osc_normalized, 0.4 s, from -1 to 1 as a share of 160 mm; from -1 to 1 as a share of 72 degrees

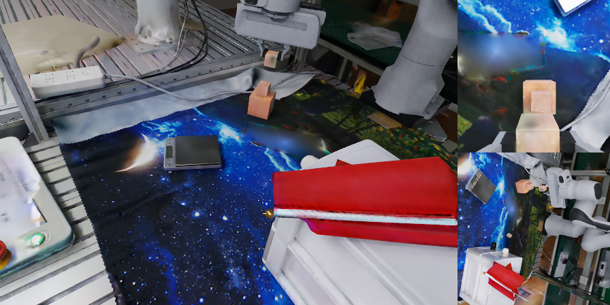R 346 -200 170, -3 -1 -100, 56 -83 -1, 30. Camera 841 307 453, -45 -60 -66, -83 56 6

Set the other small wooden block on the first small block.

[0.001, 0.000, 0.002, 0.002, 0.003, 0.001, 0.44]
